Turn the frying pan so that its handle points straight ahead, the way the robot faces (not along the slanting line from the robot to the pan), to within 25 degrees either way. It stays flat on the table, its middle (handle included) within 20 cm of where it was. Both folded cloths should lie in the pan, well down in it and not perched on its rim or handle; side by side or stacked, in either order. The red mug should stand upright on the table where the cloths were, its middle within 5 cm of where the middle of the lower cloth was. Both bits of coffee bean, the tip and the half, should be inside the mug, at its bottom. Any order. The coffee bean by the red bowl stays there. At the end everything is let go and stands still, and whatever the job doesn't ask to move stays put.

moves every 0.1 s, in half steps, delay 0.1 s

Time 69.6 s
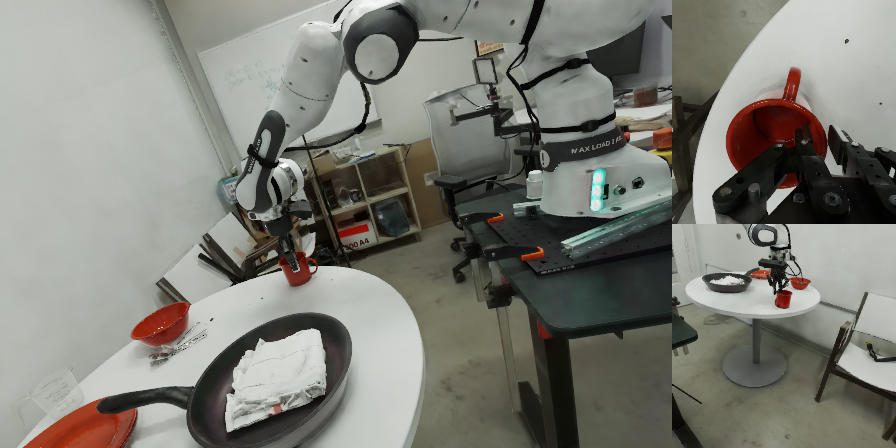C518 R437595468499600503514503401024e524471409

R503388500
R508408499
R514440498499500494500
R517476497500500493500
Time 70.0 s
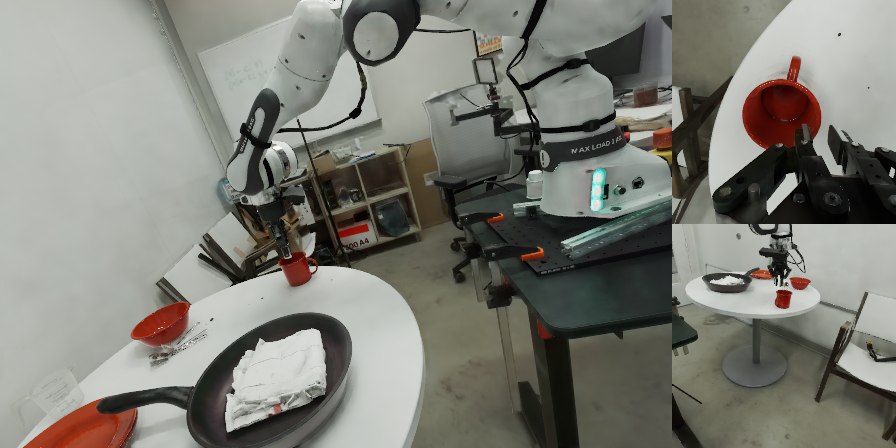C518 R435582468496600503513503401024e526465407

R517498500501500491500
R516506502503498492500
R513504502503498492500
R508500503502500494500
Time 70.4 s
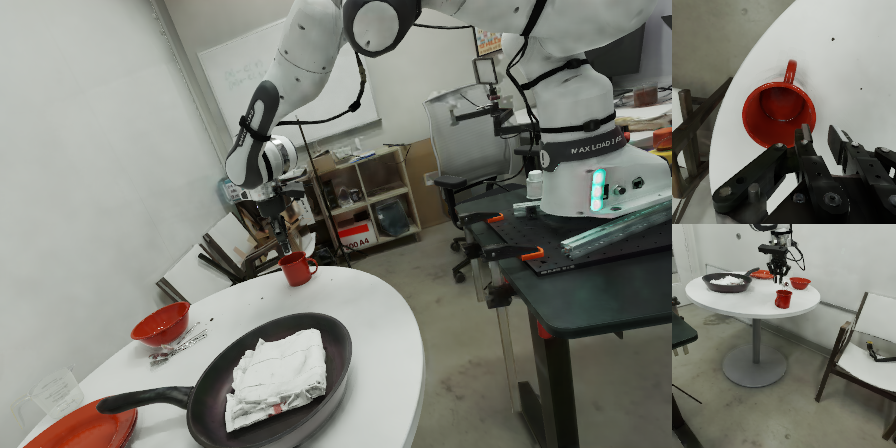C518 R436581468497600502514503401024e527462407

hold
R498498503
R495498504
R492500501
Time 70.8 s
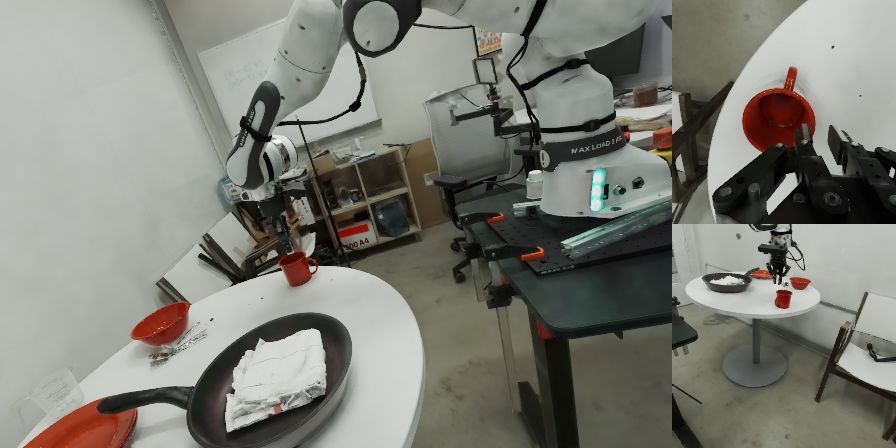C518 R438581468500600503515503401024e527462407

R493500500
R494502501
R496502502
R496504502
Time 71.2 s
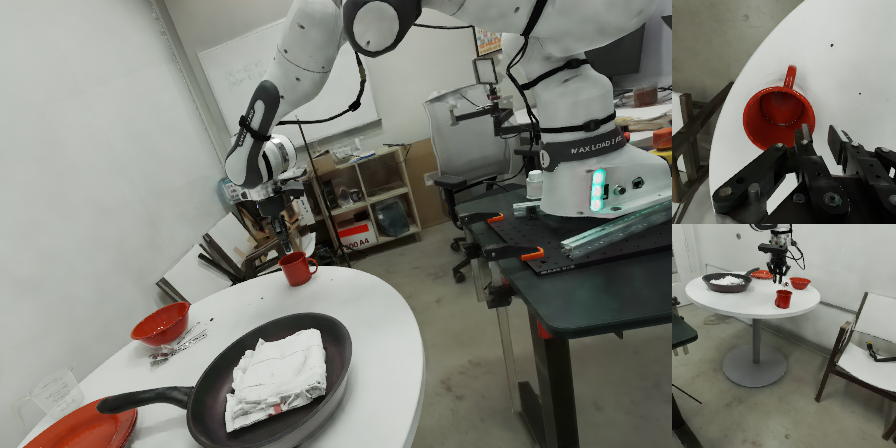C518 R437580468500600503513503401024e527462407

R498504503
R498504503
R500504503
R500502503
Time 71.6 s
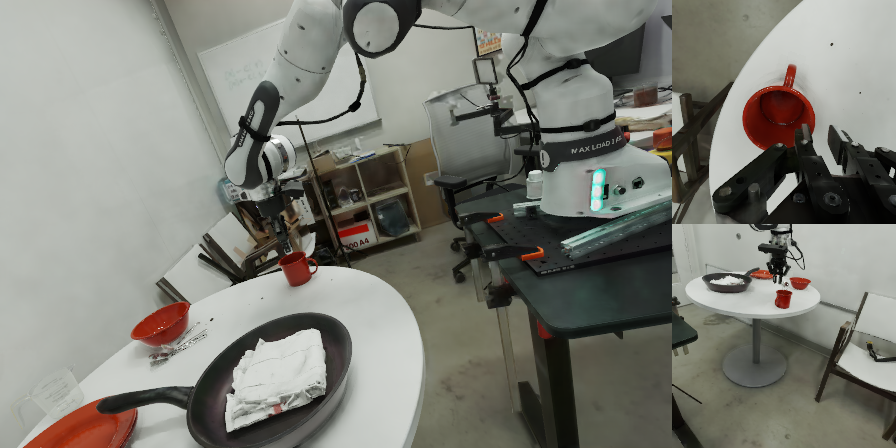C518 R437580468500600503513503401024e527463407

R499502502
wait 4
R510500500500510500500
R518500498500520500500
R527500497500534500500
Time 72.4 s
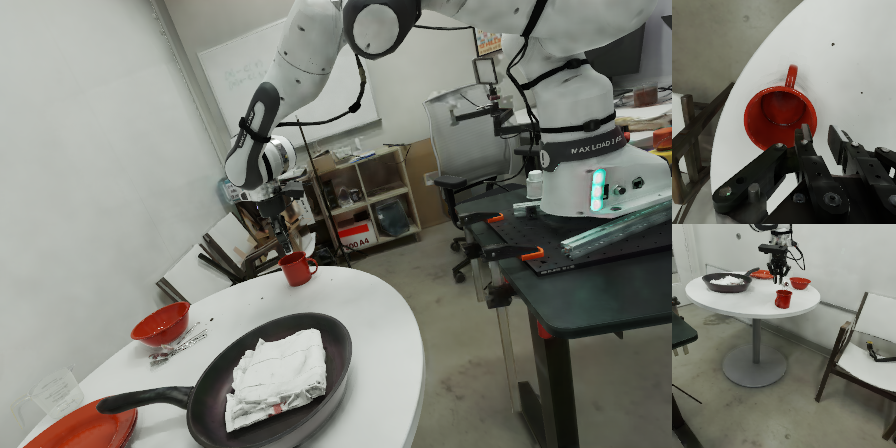C518 R437580468500600503511503401024e526463407

R535500493499546502500
R541500488499552502500
R544498483498556503500
R547500479498556503500
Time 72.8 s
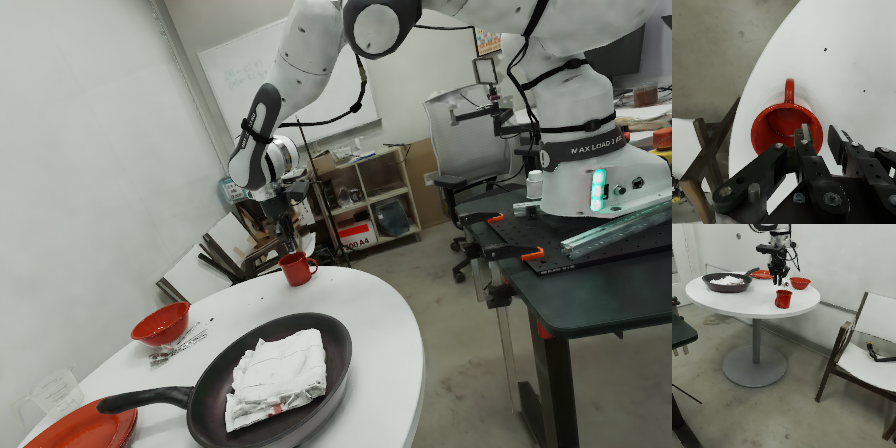C518 R440581470502600504490504401024e527463406

R550504479498558506500
R547508479498558506500
R546512481498558506500
R539512484500558507500
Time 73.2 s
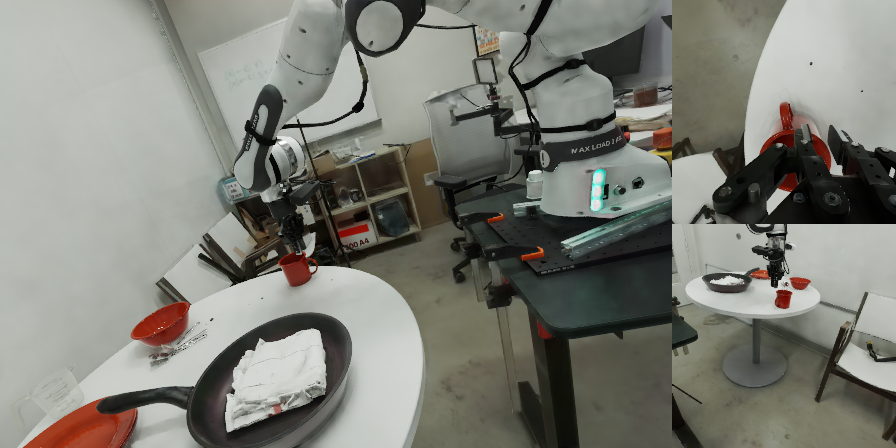C518 R446584468503600503463504407024e527462403

R534512487500558507500
R528512488500558507500
R527512490501558506500
R525516493503560507500
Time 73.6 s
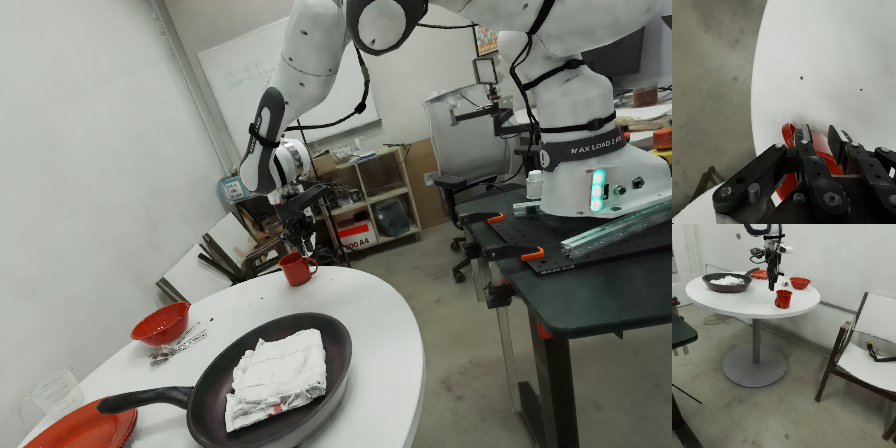C518 R450586467503600501438502422024e527462400

R523520495504560505500
R525524496504558505500
R524526497504558505500
R524528497504558505500
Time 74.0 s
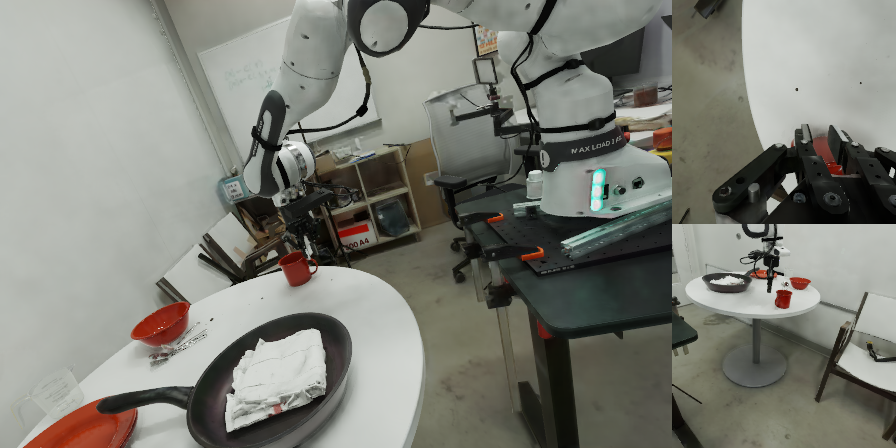C518 R452589466503600499418502443024e527463399

R524530500504558505500
R524530500504558505500
R524532500505558503500
R524530500505558503500
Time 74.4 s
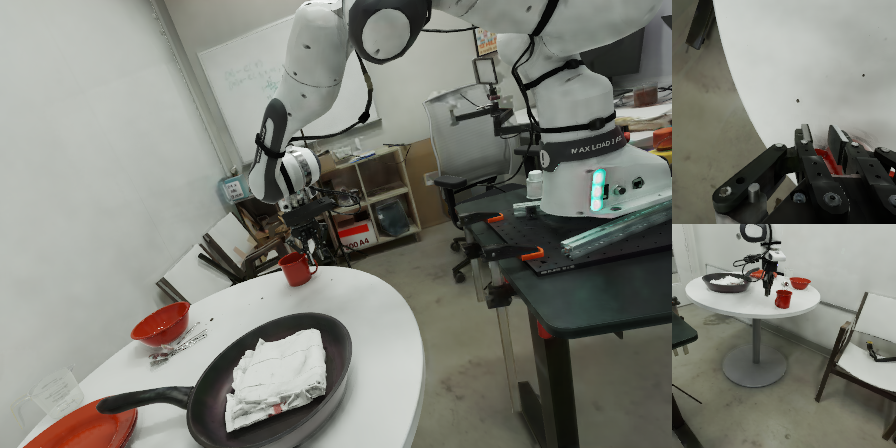C518 R455594466502600498405502468024e526465397

R524530500507556505500
R519520501507542505500
R519518501507538505500
R517514500505534503500
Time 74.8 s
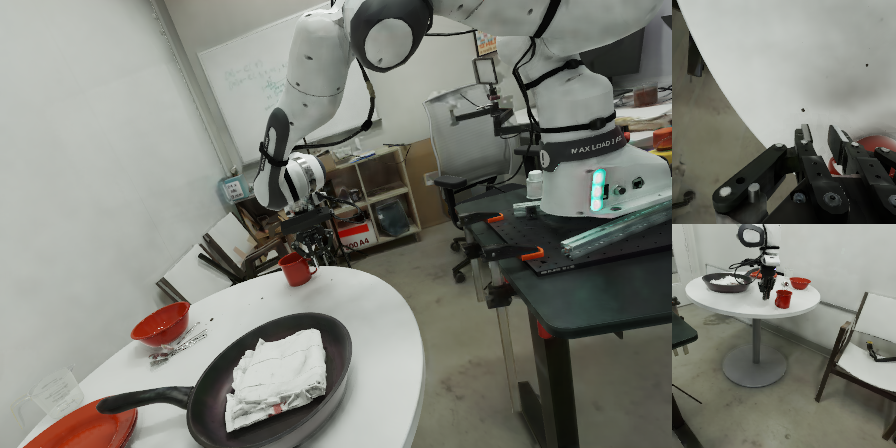C518 R457598466502600498400502492024e525468396

R517514500504534505500
R516512502504530505500
R518512503504530505500
R518512503505530503500
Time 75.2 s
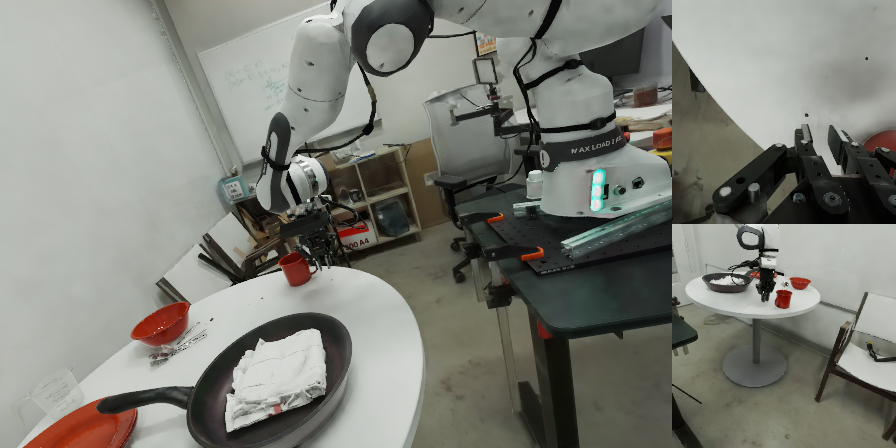C518 R458601466502600498400502507024e525469395

R516512502505528503500
R513508502507520505500
R510502503507512505500
R510498503507508505500
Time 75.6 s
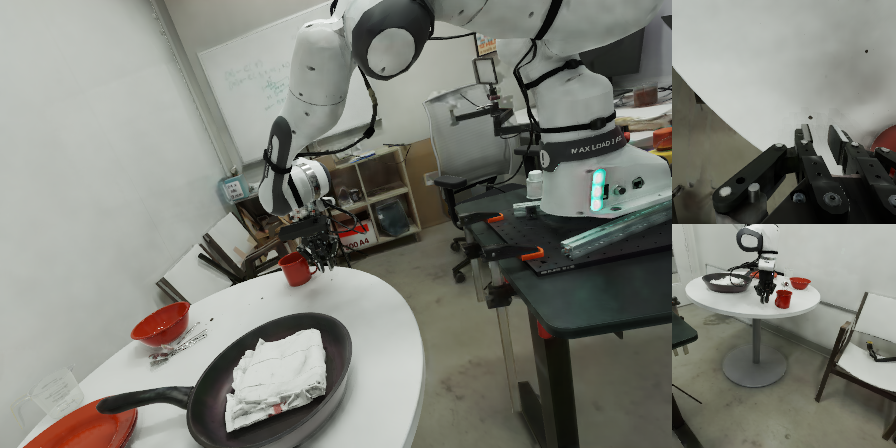C518 R459603466502600498402502518024e525470395

R509496501505506503500
R509496501504504505500
R509498501
R508498499
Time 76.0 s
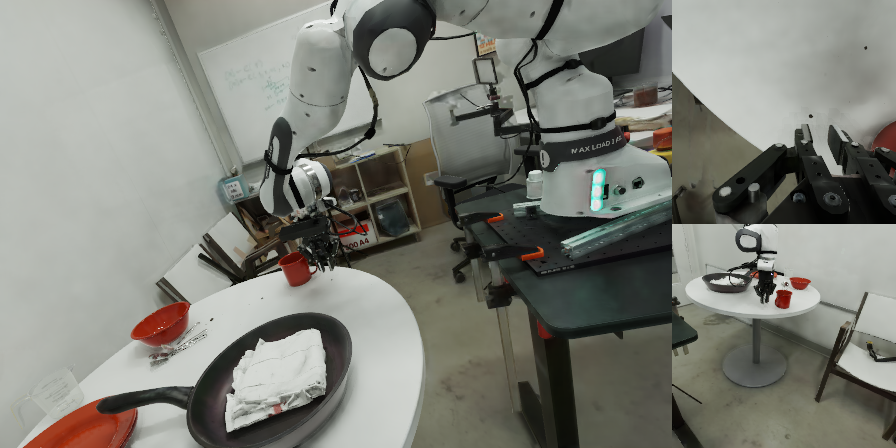C518 R460603466501600499402501521024e525470394

R506496499
R501494498
R500494497
R498494496
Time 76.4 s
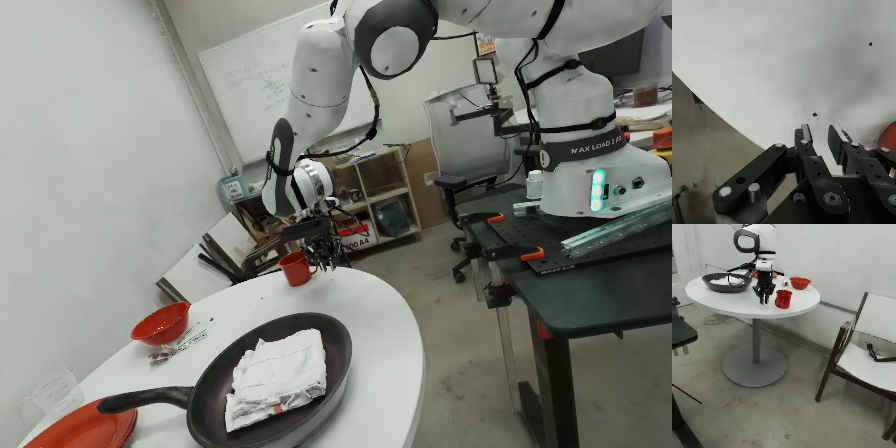C518 R461603466500600501402500522024e525470393

R498496496
R500498497
R500500497
hold
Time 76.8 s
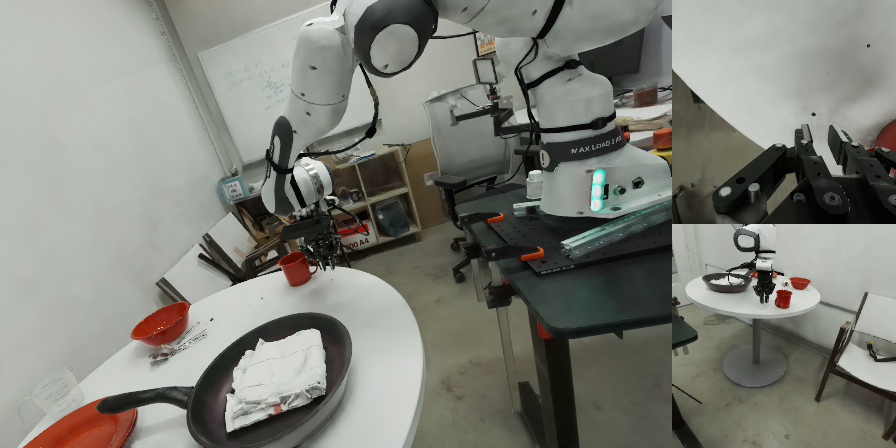C518 R461602466500600501402500521024e525470393

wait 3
R498508496498506499500
R499514494500510500500
R497520493500516500500
R497526493500520500500
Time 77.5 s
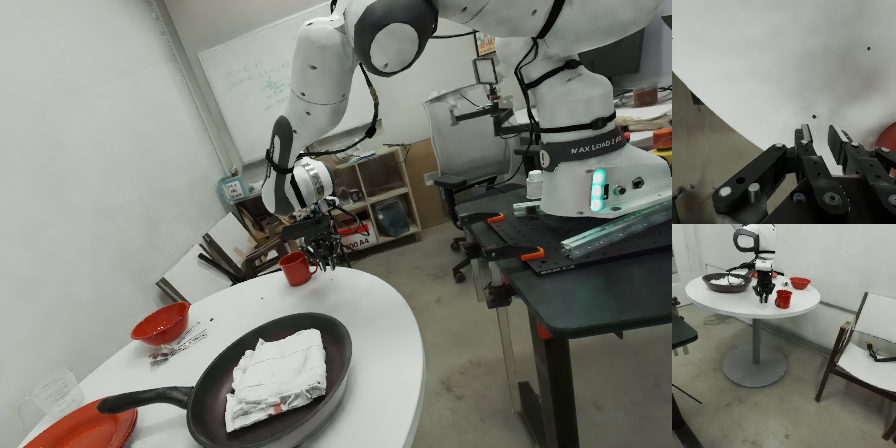C518 R461603465500600500402500522024e525469393

R497532498501518498500
R496534502504512498500
R495532507504510498500
R491530509504508498494
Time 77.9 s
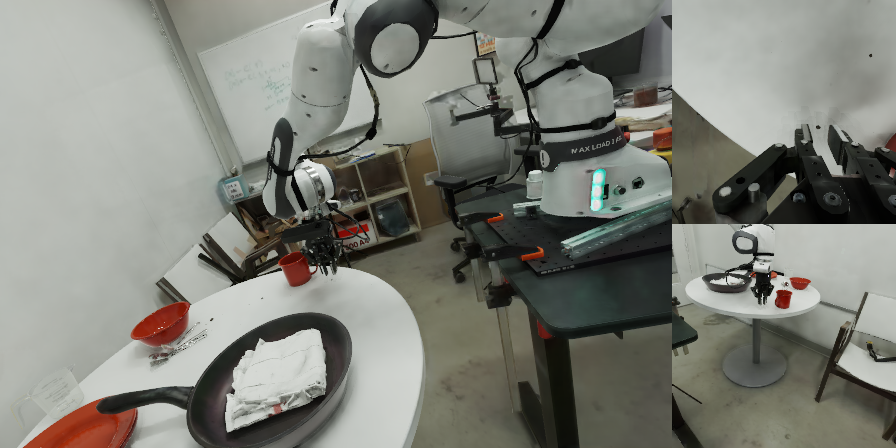C518 R461605463499600498404500526024e525470393

R490528510506506499494
R487528511506506499495
R487526511506506499500
R486526512506506499500
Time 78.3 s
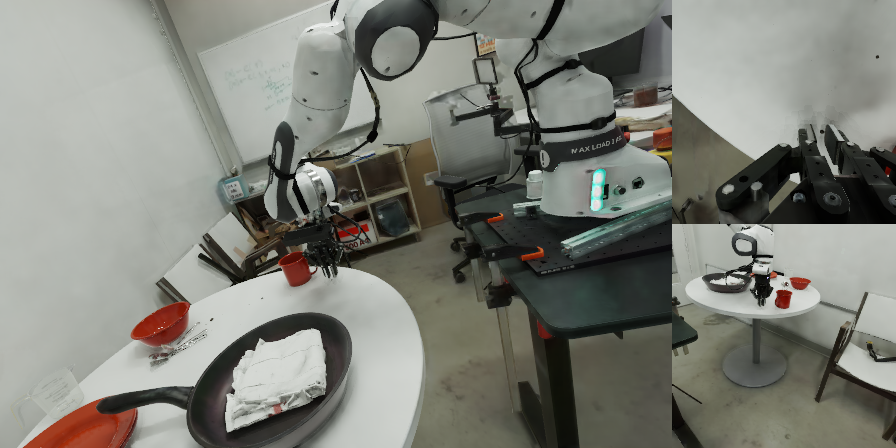C518 R462607462500600498404500527018e525471393

R488526513506506499500
R488524513506506499500
R488524513506506499500
R488524513504506501500
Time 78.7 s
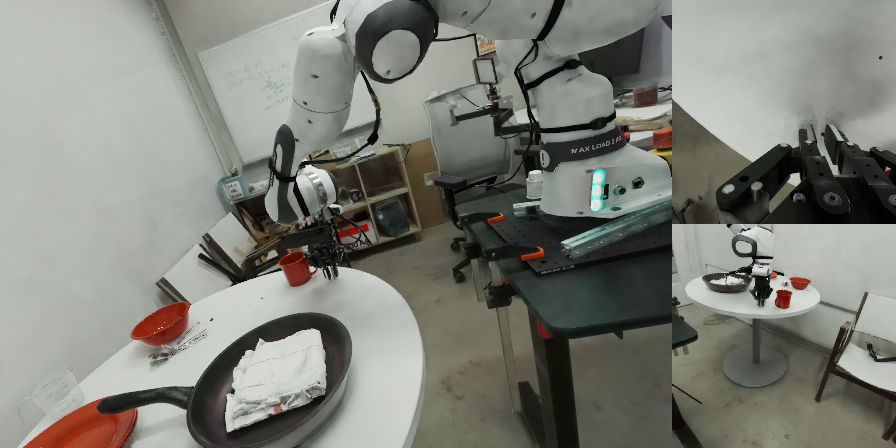C518 R462608462500600498404500527018e524472393

R489522512504506501500
R489520512503506500500
R489518512504504498500
R488516513504504498500
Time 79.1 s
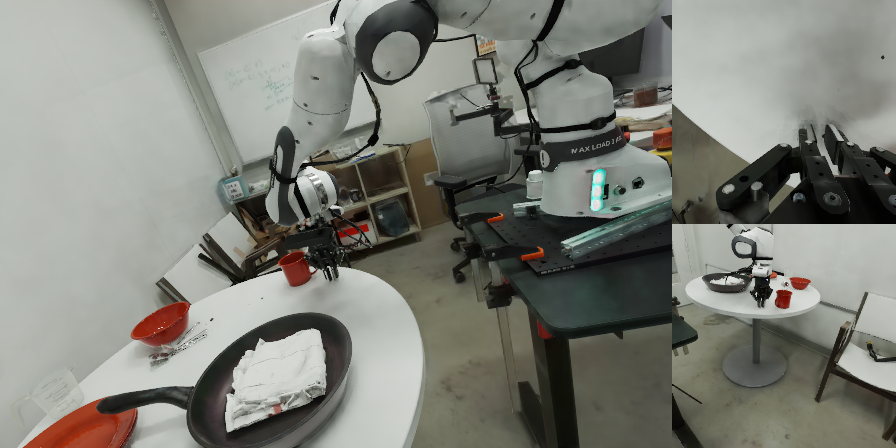C518 R462609462499600498404500528018e524473393

R489516512504504498500
R489516512504504498500
R492516511504504498500
R496512509
R498510506
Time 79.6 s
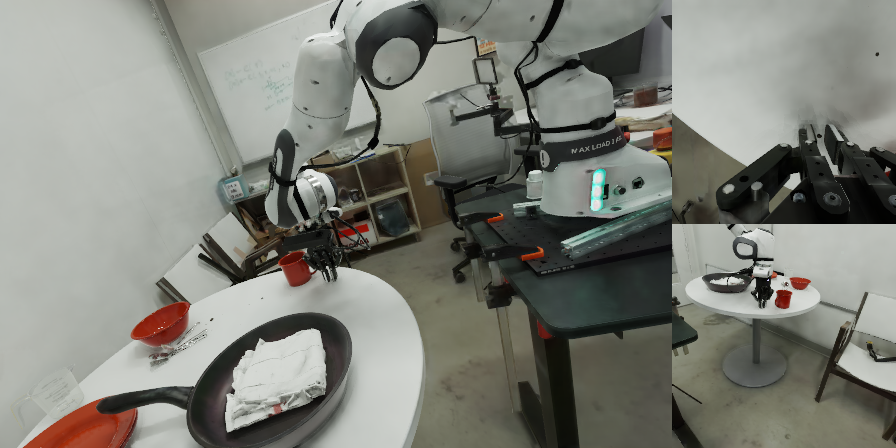C518 R460610463499600499404500529018e524474393

R504510505
R505510503
R508508503
R508506503
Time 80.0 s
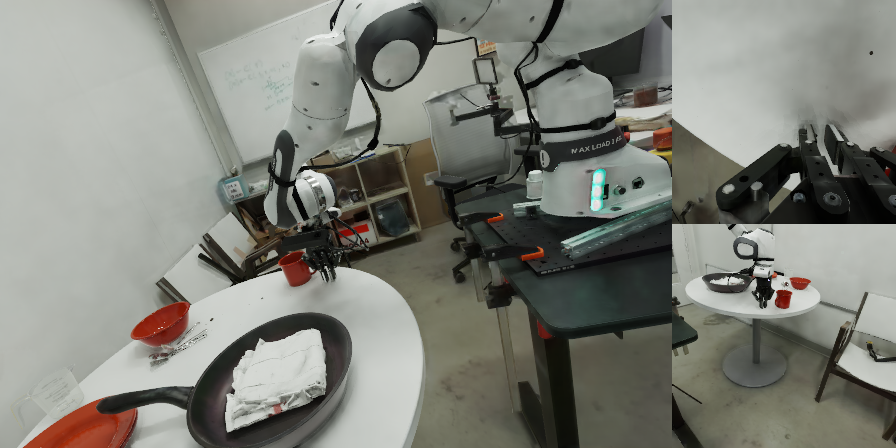C518 R459610464499600499405499530018e524475394

R508506503502498497492
R508506503502498497492
R509506501502500497491
R509506501
R509506501501498498492
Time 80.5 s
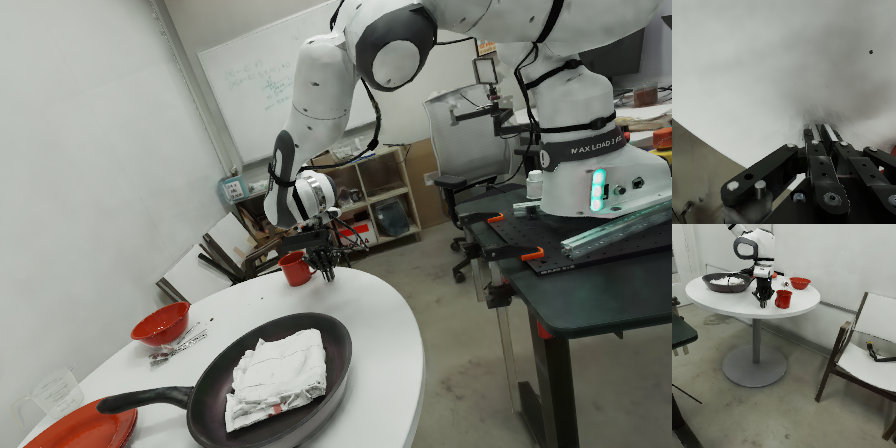C518 R459610464499600499405499530007e524475394

R510506500501498498495
R510506500
R510506500
R510506500
R510506500
R510506500
R510506500
R510506500
R510506500
R510506500
R510506500
R510498500
R510490500
R512476504
R513462507
R505440511501488498497
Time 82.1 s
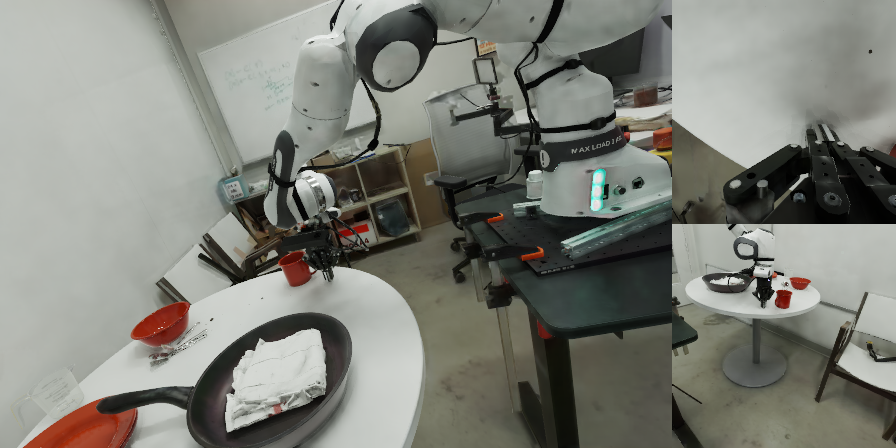C518 R459610464499600500405499530004e524475394

R496422512500478497497
R481400509498462499497
R470384503496450499497
R465384504493444500497
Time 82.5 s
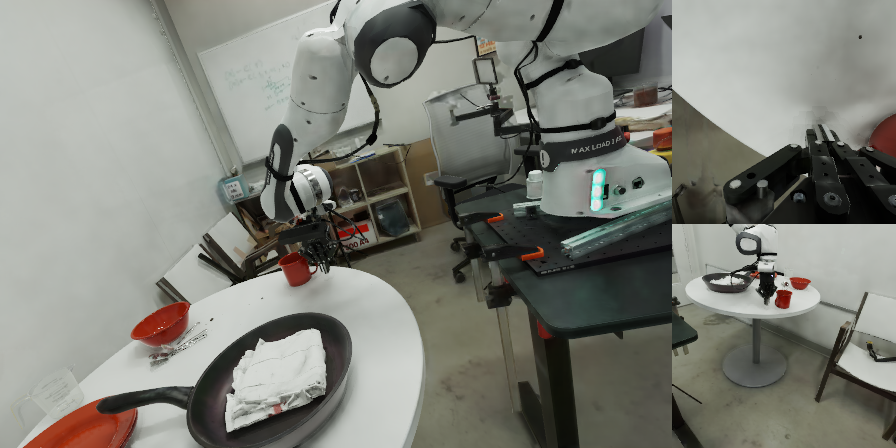C518 R457603469500600503402499521004e524472394

R462392505491442499497
R455408512491444499497
R446422520492448497497
R436442531492448497497
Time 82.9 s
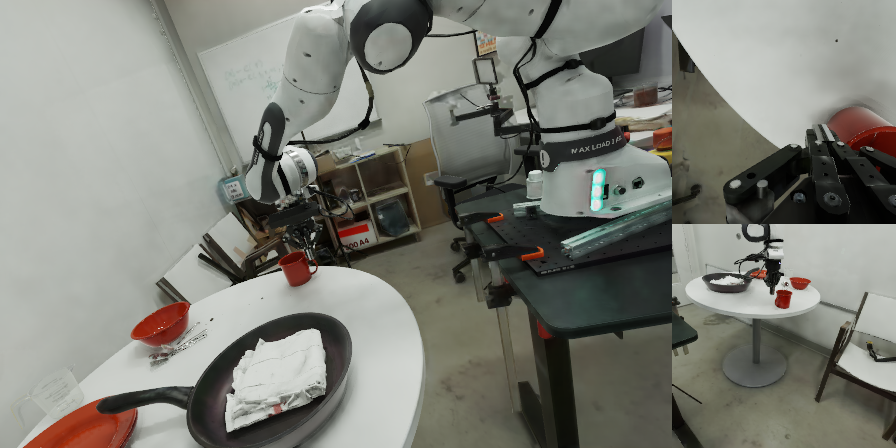C518 R449590471499600503400499495004e525468397

R428458535492448497497
R427486536494450498497
R428512535495452497497
R449538523497464498497
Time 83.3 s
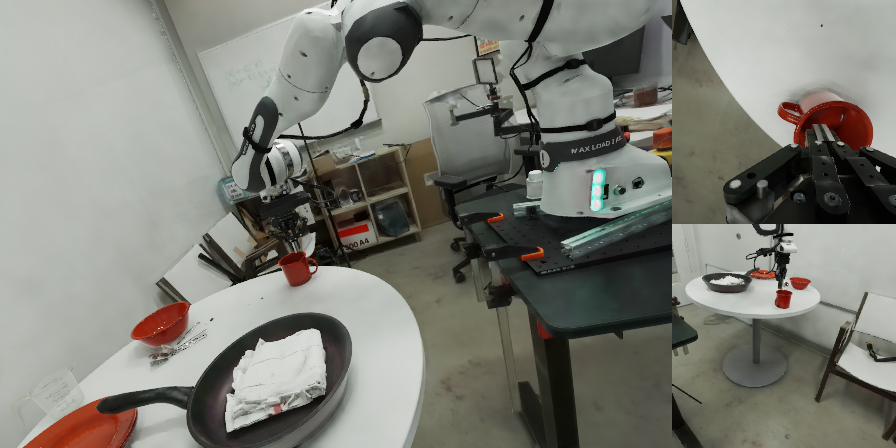C518 R439585476499600502404499473004e524471405

R466552513497476498497
R483552503498484496497
R490532497497488498497
R488518496498490499497
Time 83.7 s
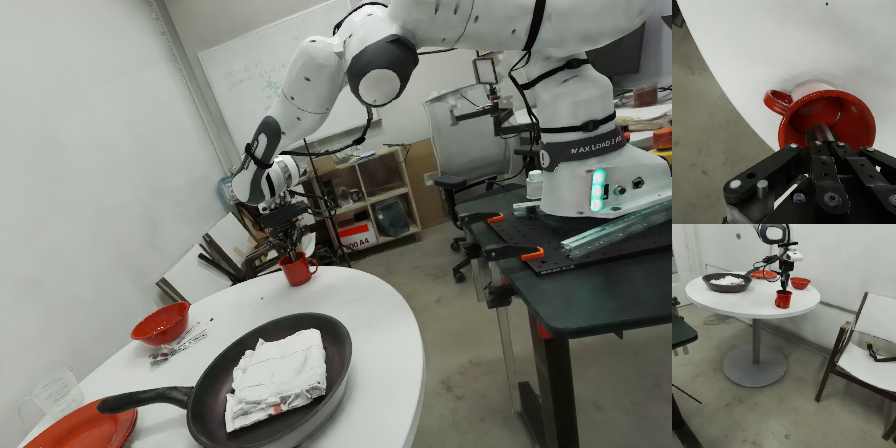C518 R435594479500600501406500465004e522479411

R488510496497492500497
R490500497497492500497
R492500497496494502497
R492502497496494502497
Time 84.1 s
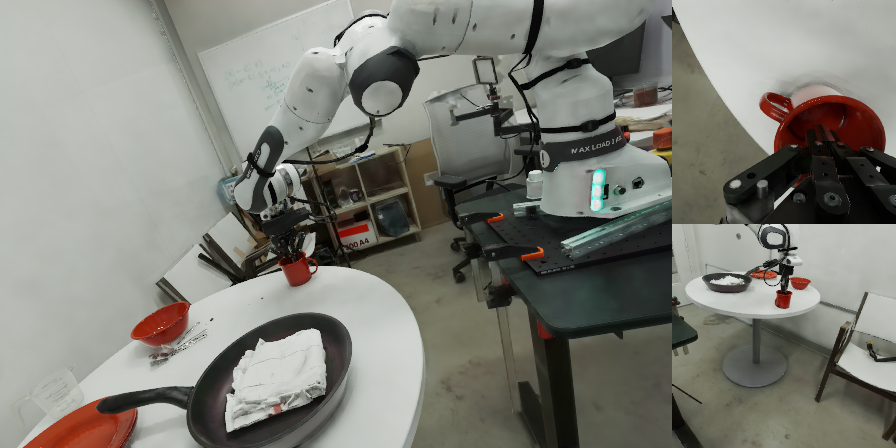C518 R435598479501600501407501463004e522483412

R493500495496494502497
R492502497496494502497
R492502497498494503497
R491502496498494503497
